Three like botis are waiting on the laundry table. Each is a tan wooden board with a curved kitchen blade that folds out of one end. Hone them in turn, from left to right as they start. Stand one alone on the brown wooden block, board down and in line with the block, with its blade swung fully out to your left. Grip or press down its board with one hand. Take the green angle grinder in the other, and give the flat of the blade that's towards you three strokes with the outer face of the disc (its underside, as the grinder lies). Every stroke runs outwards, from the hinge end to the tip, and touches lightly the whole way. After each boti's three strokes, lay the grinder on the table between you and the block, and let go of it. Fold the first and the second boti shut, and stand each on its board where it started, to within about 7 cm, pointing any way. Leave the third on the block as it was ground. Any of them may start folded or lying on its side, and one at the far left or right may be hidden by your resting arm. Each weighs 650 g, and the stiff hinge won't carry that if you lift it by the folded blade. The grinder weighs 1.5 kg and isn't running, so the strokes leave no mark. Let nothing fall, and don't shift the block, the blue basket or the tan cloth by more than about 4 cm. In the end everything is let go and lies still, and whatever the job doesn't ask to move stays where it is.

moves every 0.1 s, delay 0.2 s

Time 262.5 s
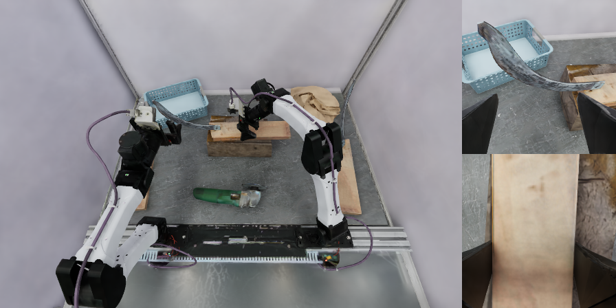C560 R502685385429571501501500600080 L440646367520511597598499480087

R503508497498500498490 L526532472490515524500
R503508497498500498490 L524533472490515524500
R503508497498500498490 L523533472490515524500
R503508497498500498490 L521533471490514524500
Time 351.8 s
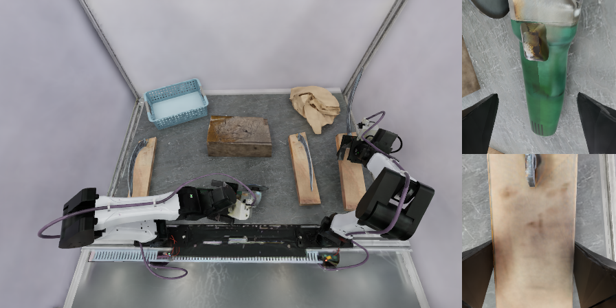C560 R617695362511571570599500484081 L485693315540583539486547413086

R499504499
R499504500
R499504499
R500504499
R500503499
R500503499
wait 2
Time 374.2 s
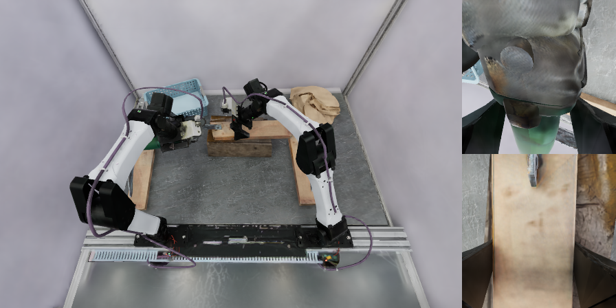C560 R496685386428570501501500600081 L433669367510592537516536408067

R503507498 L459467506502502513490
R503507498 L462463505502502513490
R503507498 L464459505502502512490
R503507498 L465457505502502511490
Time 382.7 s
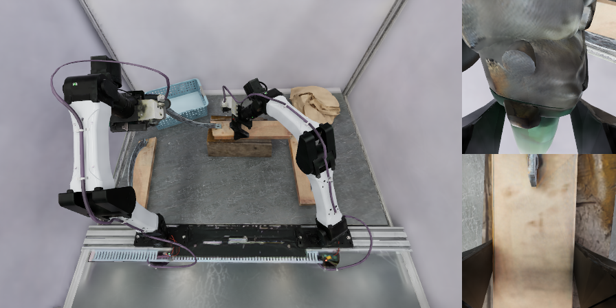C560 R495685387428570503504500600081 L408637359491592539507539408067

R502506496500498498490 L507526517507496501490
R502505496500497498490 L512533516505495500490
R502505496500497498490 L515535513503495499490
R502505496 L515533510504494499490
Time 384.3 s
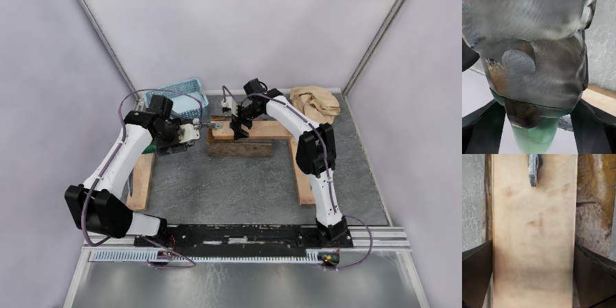C560 R495685387429570503504500600081 L435667360505593536519535408067

R502505496 L511517505497500498490
R502505496 L510516506497500499490
R502505496 L511514506498501498490
R502505496 L511514506
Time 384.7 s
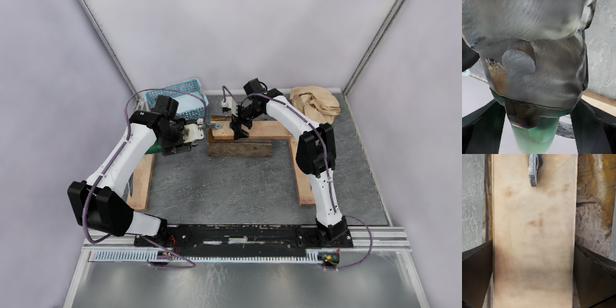C560 R495685387429570503504500600081 L438669361507593535519533408067

R502505496 L509513505
R503505496 L506512504
R502505496 L504511503
R502505496 L502511503
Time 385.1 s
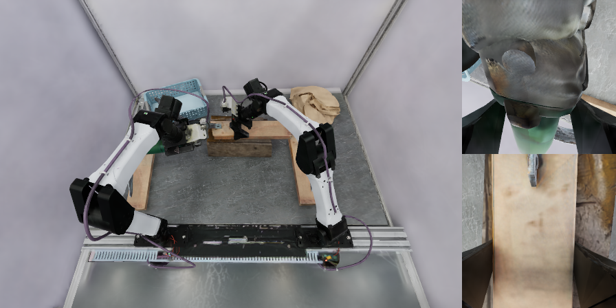C560 R495685387429570503504500600081 L440670361508593535518533407067

R502505496 L501511503
R502505496 L501510502
R502505496 L501508501
R502505496 L500505499
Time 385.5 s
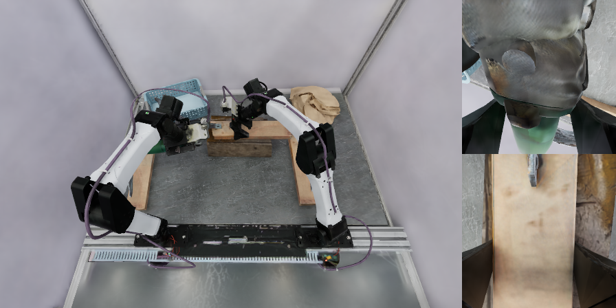C560 R495685387429570503504500600081 L440671362508594534519532407067

R502505496
R502505496
R502505496
R502505496
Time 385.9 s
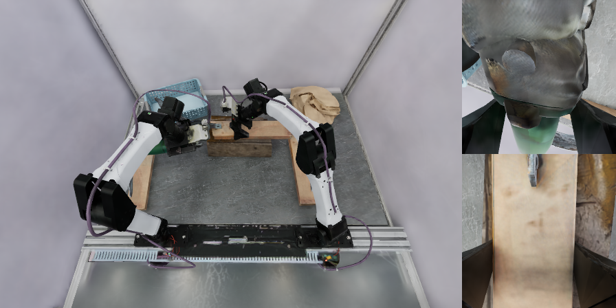C560 R495685387429570503504500600081 L440673362508594533519531407067

R502505496
R502505496
R502505496 L500499509
R502505496 L500498519500499499490
R502505496 L500496526503498499490
R502505496 L500489533507497499490
R502505496 L495481529510497499490
R502505496 L491475524511497500490
R502505496 L480473517509499503490
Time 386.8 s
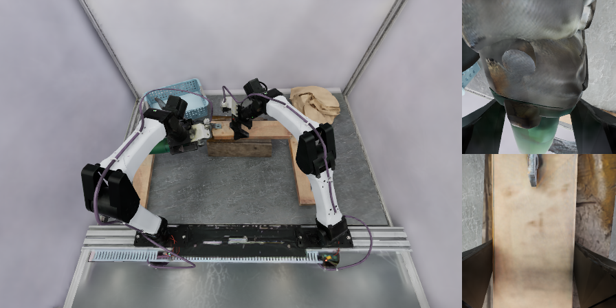C560 R495685387429570503504500600081 L441676367508594532519530407067

R502505496 L472473511506500506490
R502505496 L462467510506500508490
R502505496 L455462509507500510490
R502505496500497498490 L452456508507500512490
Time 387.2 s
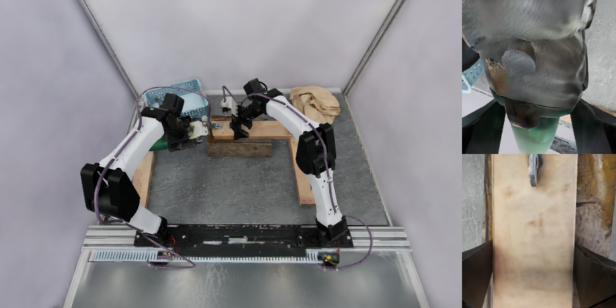C560 R495685387429570503504500600081 L437675368507594532518531407067

R503505496500497498490 L451452508508500513490
R503505496500497498490 L453444506509501514490
R503505496500497498490 L454438505509501514490
R503505496500497498490 L456433505510501514490
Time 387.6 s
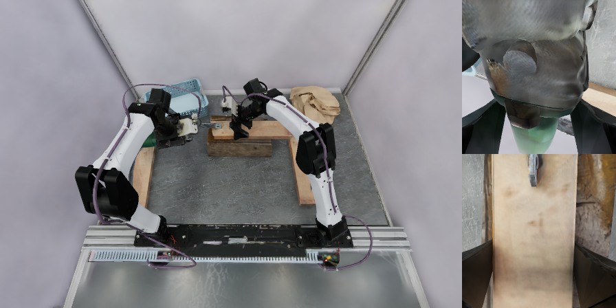C560 R495685387429570503505500600081 L426668369502595532515532406067

R503505495500497498490 L457430504510501513490
R503506495500497498490 L461429505511502510490
R503506495500497498490 L464431505512503508490
R503505495500497498490 L468432505511503506490
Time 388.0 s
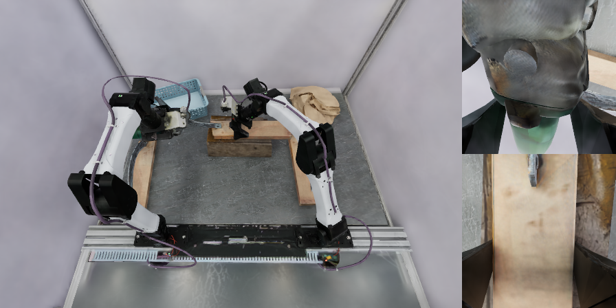C560 R495685388429570504505500600081 L416653370497593538512538408067

R503505494499496498490 L473436505510504505490
R503506494499496498490 L480438508511505504490
R503505494499496498490 L485440511512505504490
R503505494499496498490 L491456499510504503490
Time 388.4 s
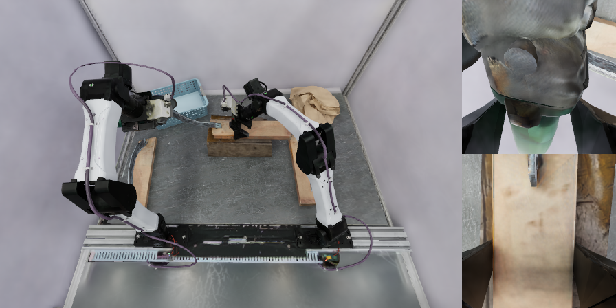C560 R495685388429570504506500600081 L409638370494590543510543410067

R502505494499496498490 L494470488507503503490
R502505493499496499490 L501492478504501501490
R502505493499496498490 L506503468503500501490
R502505493499496498490 L511510461502500501490
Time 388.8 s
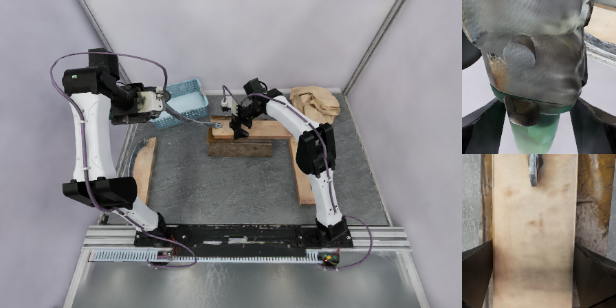C560 R495685388429570504505500600081 L407633369495589544508545411067

R502505493499496498490 L520507466503499500490
R502505493499496498490 L527503477505499499490
R503505493499496498490 L532504487505500499490
R503505493499496498490 L522502495505499499490
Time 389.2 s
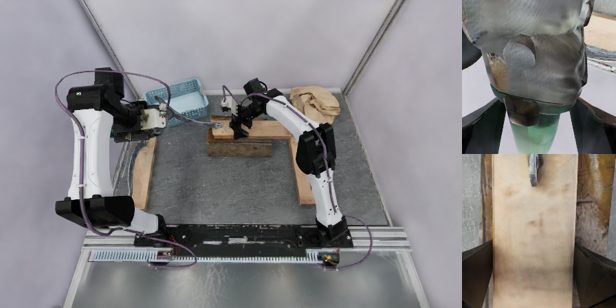C560 R495685388429570504505500600081 L414640354497593537508537408067

R503505493499496498490 L521507496505498499490
R502505493499496498490 L522508496506497499490
R502505493499496498490 L528511493506498499490
R502505493499496498490 L535513491505500499490
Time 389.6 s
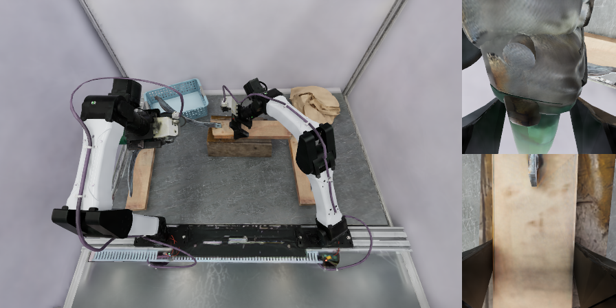C560 R495685388429570504505500600081 L421645352499593536508536407067

R502505493499496498490 L536513492506500498490
R503505493499497498490 L533514494506499498490
R503505493499497498490 L519508498506496500490
R503505493499497498490 L518508499506496500490
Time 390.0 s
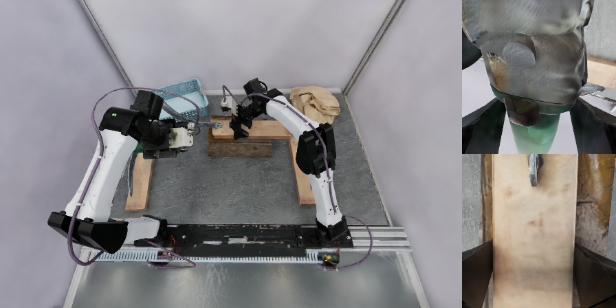C560 R495685388429570504505499600081 L435652347505594535504535406067

R502505493499497498490 L520509499507496500490
R503505493499497498490 L525513498507497500490
R503505493499497498490 L521509497505498500490
R503505493499497498490 L522510497505498499490
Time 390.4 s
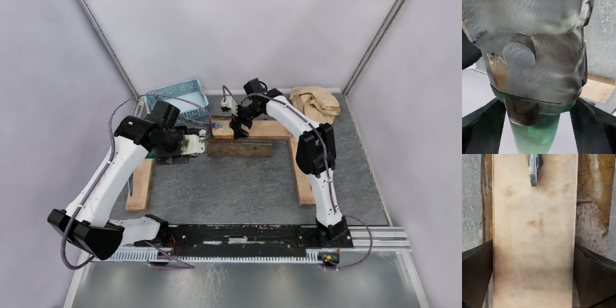C560 R495685388429570504505499600081 L443658344507593536504535407067

R503505493499497498490 L523511498506498499490
R503505493499497498490 L528516496506498499490
R502505493499497498490 L522512496505499499490
R502505493499497498490 L522511496505498499490
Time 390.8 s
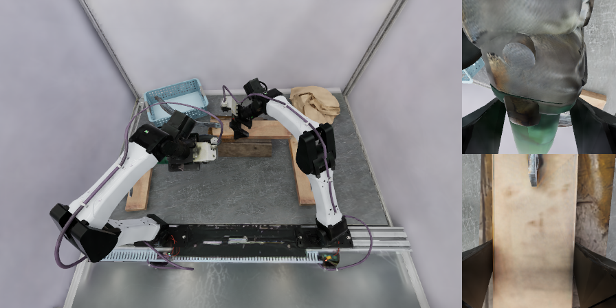C560 R495685388429570504505499600081 L454665340511593535501535406067

R503505493499497498490 L522511497505498499490
R503505493499497498490 L527516495505498499490
R502505493499497498490 L522513496504499500490
R503505493499497498490 L523515495504499499490
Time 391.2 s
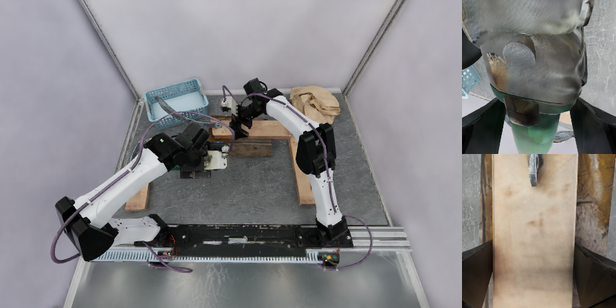C560 R495685388429570504505499600081 L461669337515592535501536407067

R503505493499497498490 L523517496504498500490
R503505493499497498490 L528523495505498500490
R502505493499497498490 L522519496504499501490
R502505493499497498490 L524520497504499500490
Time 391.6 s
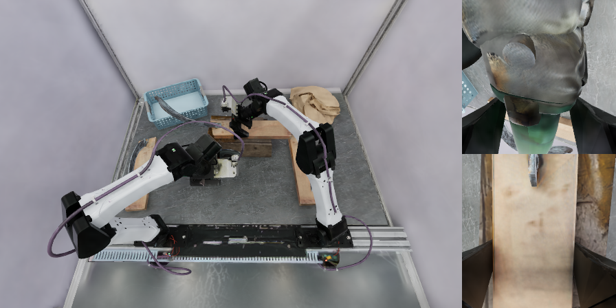C560 R495685388429570504505499600081 L470674332519592535499536407067

R503505493499497498490 L524518498505498500490
R503505493499497498490 L529521496506498500490
R503505493499497498490 L523518497505499501490
R503505493499497498490 L524519495505499500490
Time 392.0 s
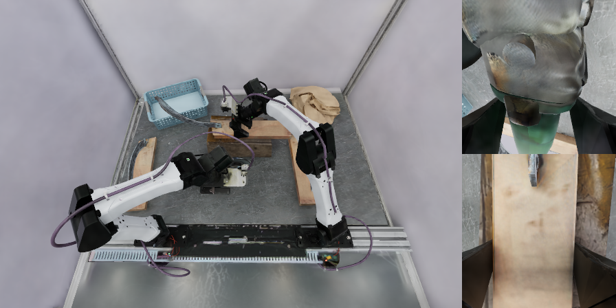C560 R495685388429570504505499600081 L480682327523591534497535407067

R503505493499497498490 L523519496505498499490
R502505493499497498490 L525520495506498499490
R503506493499497498490 L522518496506498500490
R503505493499497498490 L517516496506499501490
